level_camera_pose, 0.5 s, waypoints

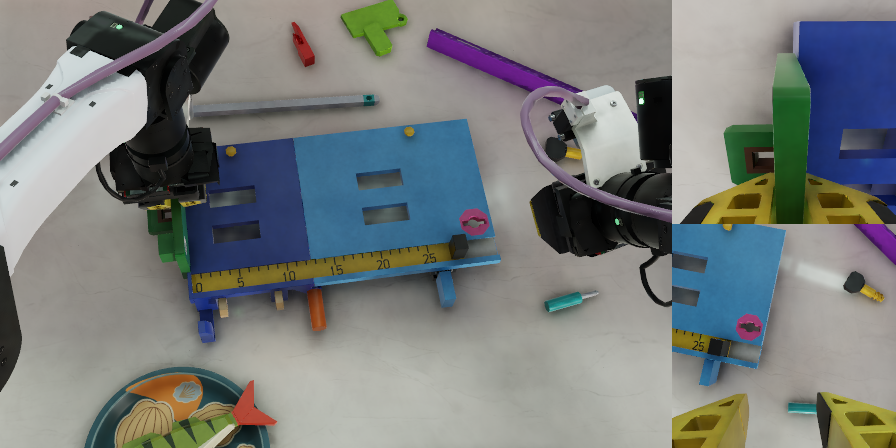R 240 681 327, -19 87 46, 93 1 37, 34. L -135 786 376, 1 100 0, 99 -1 15, 10. Camera 859, 4 91 41, 100 -4 0
R560670332481587546593501537034 L466697344501600500599499515010

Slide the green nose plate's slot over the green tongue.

L467697344501600500599499515022
